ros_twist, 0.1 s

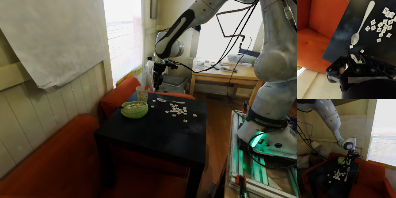R 576 -187 107, 8 8 -99, -67 74 0, 36. Camera 181 659 518, 42 -78 -47, -88 -48 0

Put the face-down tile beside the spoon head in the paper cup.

twist: {linear: {x: 0.006, y: 0.006, z: -0.107}, angular: {x: 0.07, y: -0.10, z: 0.17}}
gripper: {position: 0.036}
